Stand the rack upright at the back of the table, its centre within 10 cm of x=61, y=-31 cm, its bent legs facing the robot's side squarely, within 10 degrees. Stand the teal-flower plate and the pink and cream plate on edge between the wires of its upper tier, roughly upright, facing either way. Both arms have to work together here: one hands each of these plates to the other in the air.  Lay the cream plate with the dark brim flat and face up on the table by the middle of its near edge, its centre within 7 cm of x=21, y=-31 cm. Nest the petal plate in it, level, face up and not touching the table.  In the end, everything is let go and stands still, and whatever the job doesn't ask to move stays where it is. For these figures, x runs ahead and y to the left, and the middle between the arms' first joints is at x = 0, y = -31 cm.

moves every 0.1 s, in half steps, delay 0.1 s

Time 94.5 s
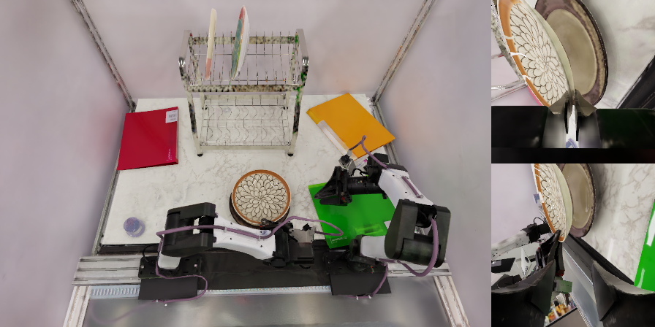C558 R560712345415550519551586501049 L515726330508562578512577438005

hold
L504520497494502499496
L507536495490502500496
L505550495490502500496
L499562494489502504496
L493566495489502506496
L493566495489502508496
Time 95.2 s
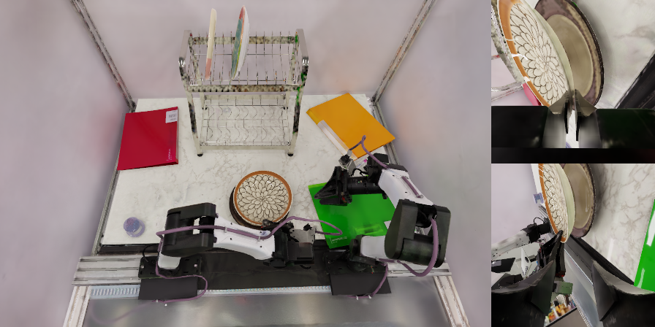C558 R560712345415550519551586501049 L517728330510562578515576437005

L493566497492502510496
L491566498492502514496
L487560496492502514496
L485550497493502516496
